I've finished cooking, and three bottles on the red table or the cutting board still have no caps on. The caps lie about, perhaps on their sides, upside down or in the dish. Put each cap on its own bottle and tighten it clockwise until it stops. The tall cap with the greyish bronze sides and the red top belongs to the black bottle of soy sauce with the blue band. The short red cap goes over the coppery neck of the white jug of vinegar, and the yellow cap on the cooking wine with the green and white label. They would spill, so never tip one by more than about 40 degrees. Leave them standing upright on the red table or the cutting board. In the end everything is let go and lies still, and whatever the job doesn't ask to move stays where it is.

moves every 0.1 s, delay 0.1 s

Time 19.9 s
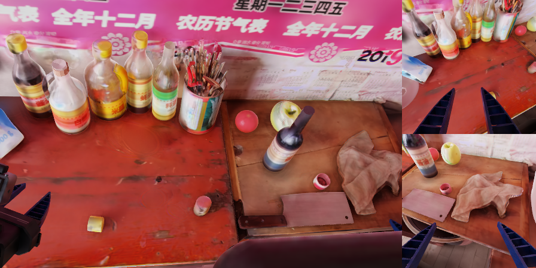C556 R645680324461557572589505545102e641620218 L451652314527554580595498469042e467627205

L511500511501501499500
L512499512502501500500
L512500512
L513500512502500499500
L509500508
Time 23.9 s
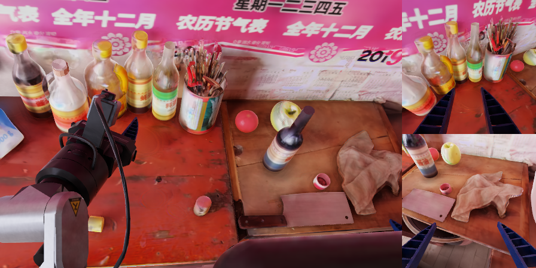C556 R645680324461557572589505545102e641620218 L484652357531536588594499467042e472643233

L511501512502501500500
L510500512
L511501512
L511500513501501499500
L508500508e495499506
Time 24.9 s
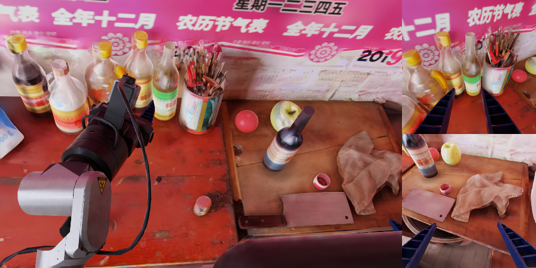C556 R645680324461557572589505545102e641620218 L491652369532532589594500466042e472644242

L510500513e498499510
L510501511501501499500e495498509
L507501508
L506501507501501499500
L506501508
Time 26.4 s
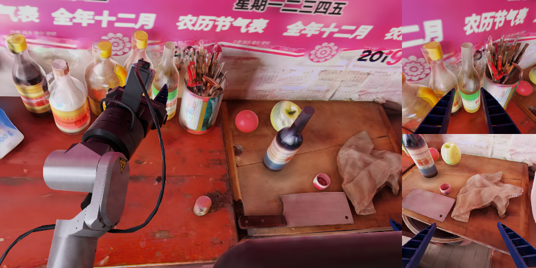C556 R645680324461557572589505545102e641620218 L497652380533528590594500465042e471644252

L504501503
L504500503501500500500
L504500503e496498502
L504501503e494498503
L503502503
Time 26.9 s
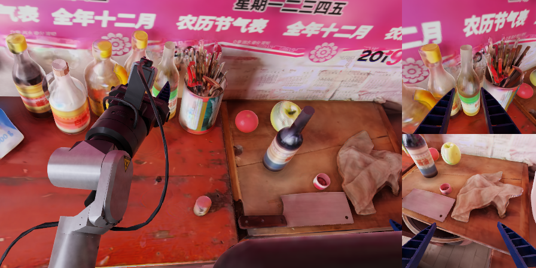C556 R645680324461557572589505545102e641620218 L498652382533527591594500466042e471644253

L503501503
L503501503
L503501503
L503501503501501499500
L503500502
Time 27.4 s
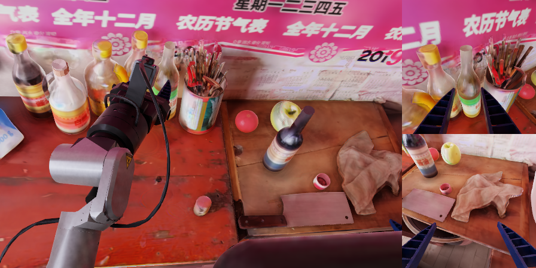C556 R645680324461557572589505545102e641620218 L499652383534526591594500465042e471643255

L502501500
L502501500
L502501500
hold
hold
hold
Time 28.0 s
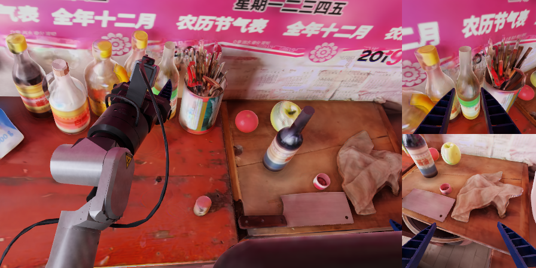C556 R645680324461557572589505545102e641620218 L499653384534526590594500465042e471643256

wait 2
L501500505
L503501511
L504501514
L504501511
L504500510
L505500511
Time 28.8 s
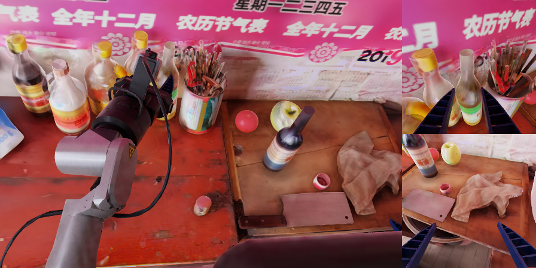C556 R645680324461557572589505545102e641620218 L500653389534526590594500465042e471643260

L506500511
L505501510
L504501507
L504500507
L504500507
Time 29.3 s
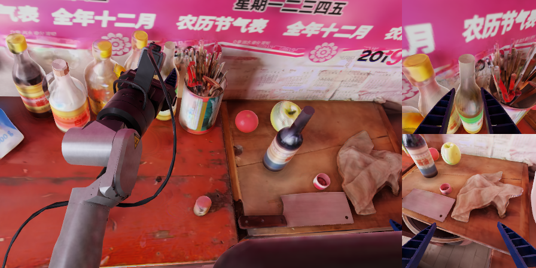C556 R645680324461557572589505545102e641620218 L502654394534526590594500465042e473642265

L504500507
L503500506
L503500505e497497506
L503500505e496497505
L502501504
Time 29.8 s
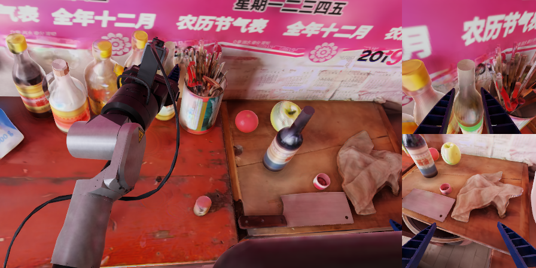C556 R645680324461557572589505545102e641620218 L503654397534526590594500465042e473641268

L502501504
L502501504
L502500503
L502500502
L502500501500500500460
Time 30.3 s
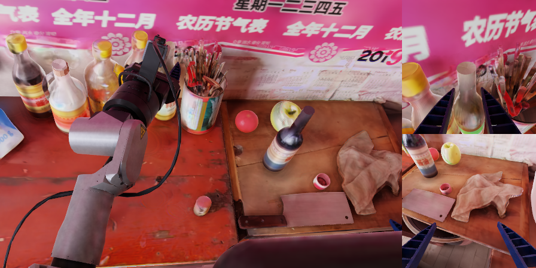C556 R645680324461557572589505545102e641620218 L503654399534526591594500465042e473640270

L501500500500500500460
L501500500500500500467
L501500500500500500467
L501500500500500500467
L500495498
L499489497
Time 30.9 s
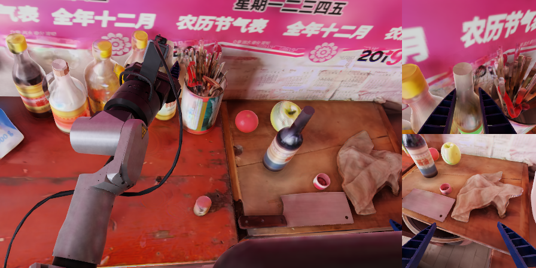C556 R645680324461557572589505545102e641620218 L504654398534526590593500464034e473640270

L497490499
L497491502
L497492502
L497491502
L497491503
L497491503
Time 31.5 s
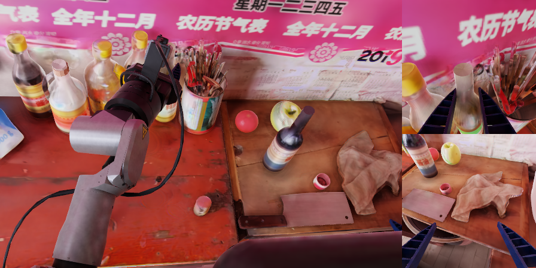C556 R645680324461557572589505545102e641620218 L504653397534527590593500464034e473641269

L498493502
L499495501
L500497501
hold
hold
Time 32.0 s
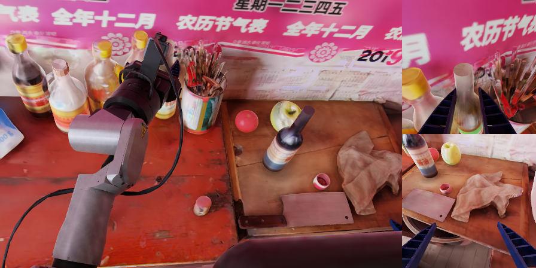C556 R645680324461557572589505545102e641620218 L504652398534526590594500465034e472641269

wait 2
L499500494
L498500488500502500490
L496503485
L496504485499503501490
L501504484499503500490
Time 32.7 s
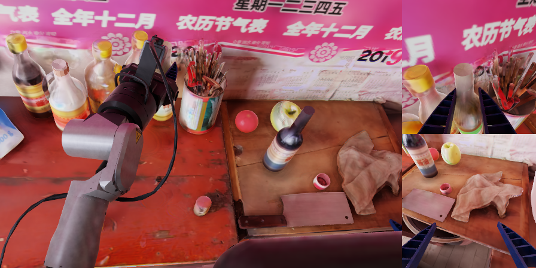C556 R645680324461557572589505545102e641620218 L502650393536525590593500463034e470641265

L501505484499503501490
L503505483499503500490
L502504483499503501490
L503505483499503501490
L503505483499504500490
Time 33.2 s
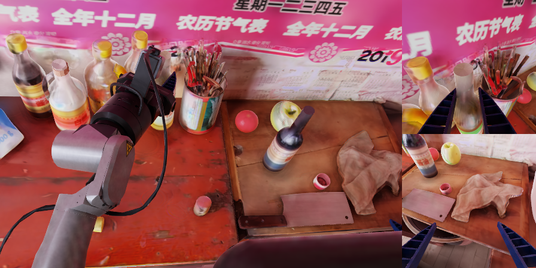C556 R645680324461557572589505545102e641620218 L502650386540525588591501459034e466640259

L503505486499503500490
L504504487499502501490
L507504486499503500490
L508505484499503500490
L508505484499503501490
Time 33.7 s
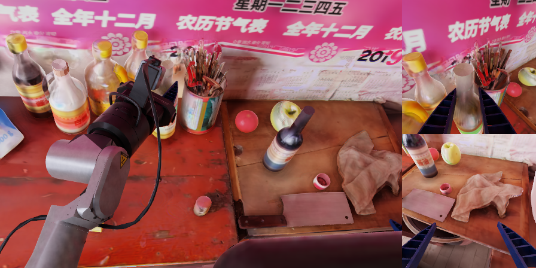C556 R645680324461557572589505545102e641620218 L504650380543525587589500455034e463640254

L509505484499503501490
L508505484499504500490
L507505487499503500490
L508505489499502500490e504503493
L513505489499503500490
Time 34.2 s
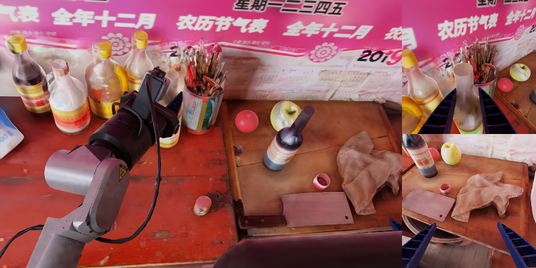C556 R645680324461557572589505545102e641620218 L508651374547525584587501451034e462640250

L513504489499503500490
L513503489499503500490
L515505488498503500490
L515505488499503500490
L512505490
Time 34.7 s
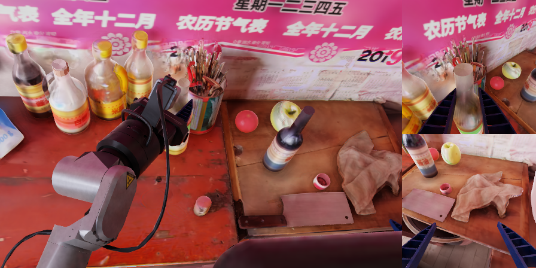C556 R645680324461557572589505545102e641620218 L513651369550525583585501448034e464641248

L513505491499503500490
L515504491499503500490
L517505491499503500490
L516505491499503500490
L511505493498503500490
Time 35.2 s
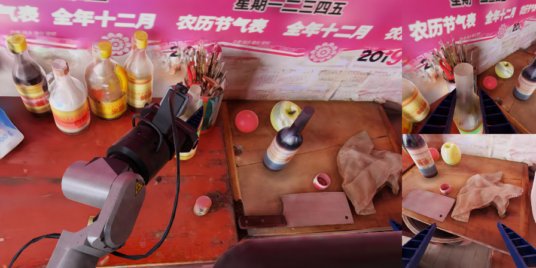C556 R645680324461557572589505545102e641620218 L519652367553525581583501445034e465641247

L505508496
L503510497
L502509498499500500523
L503506497499500500523
L503507497499501500519
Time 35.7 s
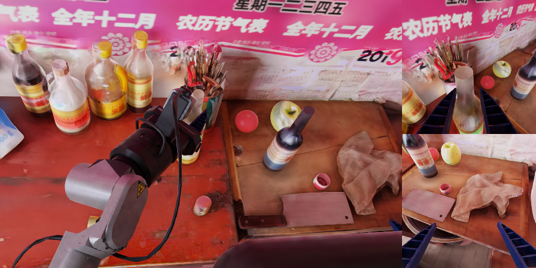C556 R645680324461557572589505545102e641620218 L520652366554525581583501444052e465641247

L502509496
L501511496497501501500
L502510496497501501500
L501507497
L498504495499500500540
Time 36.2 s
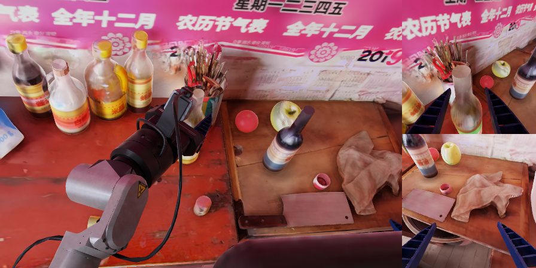C556 R645680324461557572589505545102e641620218 L521653366555526580582500443055e465641246

L496502493499500500540
L496499493500500500527
L495497494500500500508
L494497495
L493497496
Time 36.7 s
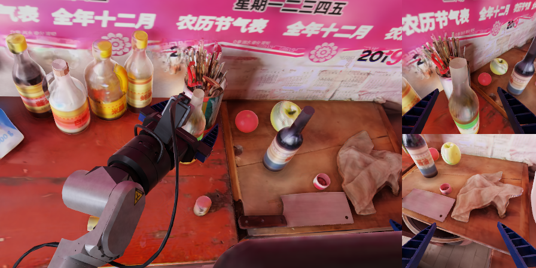C556 R645680324461557572589505545102e641620218 L519654362555526579582500443095e463640244

L494498496
L494498497
L495497498
L495497498
L496497498
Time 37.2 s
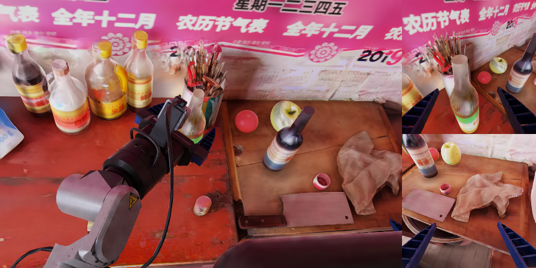C556 R645680324461557572589505545102e641620218 L518653360555526579582500443095e462640241

L495498498
L495498498
L495498498
L496497498
L496497499
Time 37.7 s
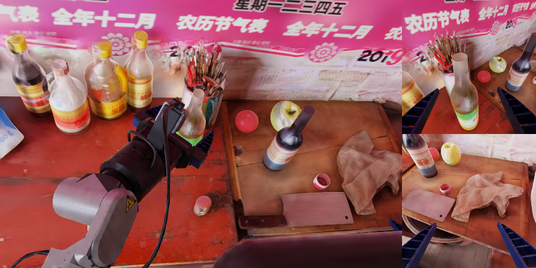C556 R645680324461557572589505545102e641620218 L517653359555526579582500443095e461639240

L495497499
L495497498
L495498498
L496498499
L497498500
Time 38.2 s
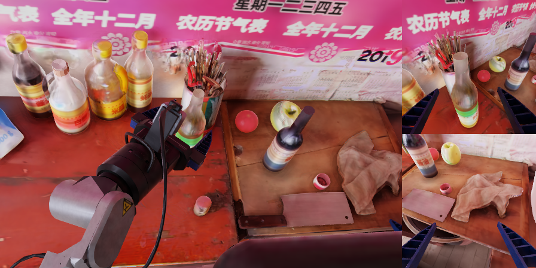C556 R645680324461557572589505545102e641620218 L516653358555526579582499443095e460638239

L497497500
L497498501
L498498501
L498498501
L498498501
L498499501
hold
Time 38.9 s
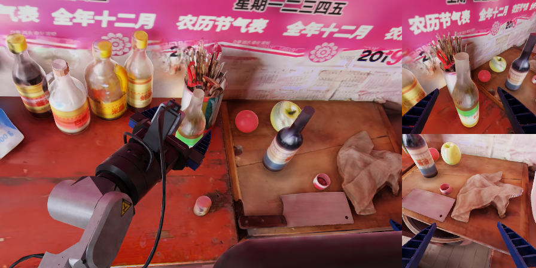C556 R645680324461557572589505545102e641620218 L516652358555526579582500443095e460638238

hold
L486505507499496501500e502501500
L451520522496485503500e506503500
L408537532492473504500e510506500
L378547528489466504500e513507500
L371550512488464503500e514507500
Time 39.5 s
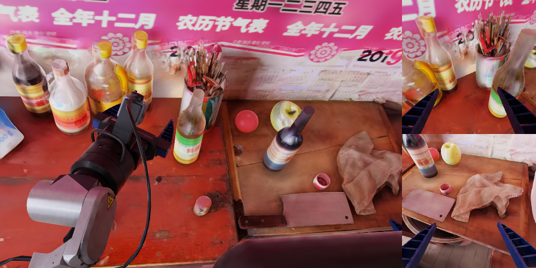C556 R645680324461557572589505545102e641620218 L481665367524537590597500474095e463640238

L389545497489468502500e512506500
L429530491493479501500e508504500
L473512495498491500500e504502500
L496503499
hold
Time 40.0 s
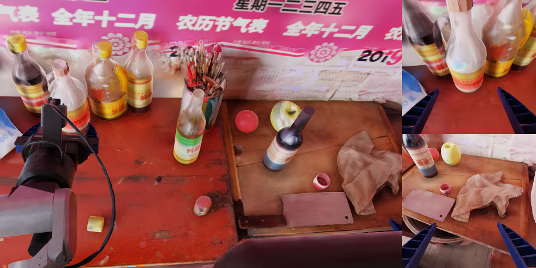C556 R645680324461557572589505545102e641620218 L449678365494546588600500507095e467642239

L502502499
L502502499
L501501500
L501501500
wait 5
R497505502e497503501
R488516507499502500500e490509503
R473528516499505500500e481518505
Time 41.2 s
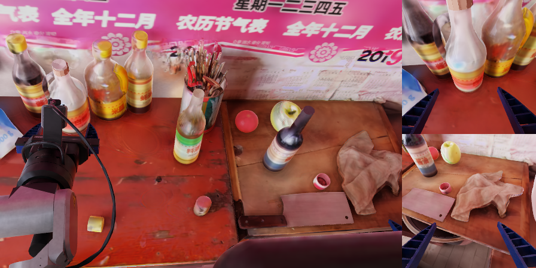C556 R644683324463558572590504543102e638623219 L450678365494547588600500507095e467642238

R457531525501505500500e473523508
R445526532504504501500e468525511
R440516537506503501500e467524513
R440505538507502501500e468521514
R449496534508502501500e474516512
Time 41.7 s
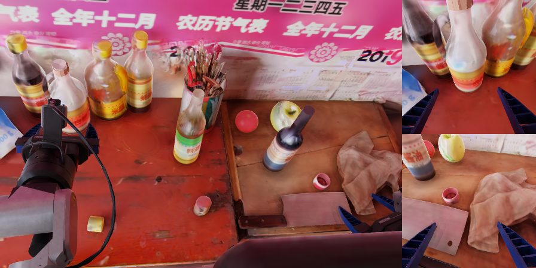C556 R620695339470555578593500536102e626632222 L450678365494547588600500507095e467642238

R466493522506501502500e483509508
R485496509e493504503
R497498503
hold
hold
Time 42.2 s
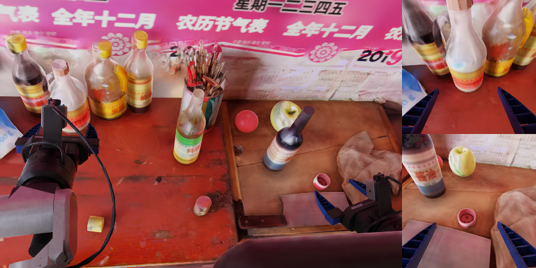C556 R611694344470550581594500535102e621636225 L450678365494547588600500507095e467642239

hold
R498501503500500500460 L499502506
R498504505500500500460 L498503512501500500500
R497506506500500500474e515498505 L499502515503500500500
R497506506500500500493e520497504 L499503514
R497506503 L499503511
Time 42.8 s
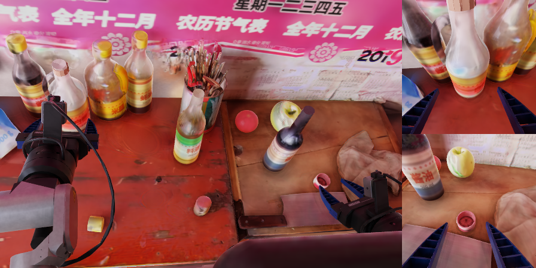C556 R610695347470550581594500534063e623636227 L449680370494545589600500507095e466642243

R498506503 L499502512502500500500
R498506505 L499502514503499501500
R498506506e514498507 L500503515
R498506506e516498507 L501502515502500500500
R498506503 L500502513
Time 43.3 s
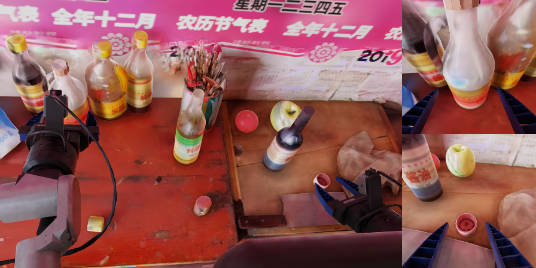C556 R609698349470550581594500535063e627636230 L448681376493541591600500508095e467642249

R498505504 L499503512
R499505504 L500501512
R498505504 L500501512
R498505504e509499506 L500501511
R498504504e510498506 L500501509
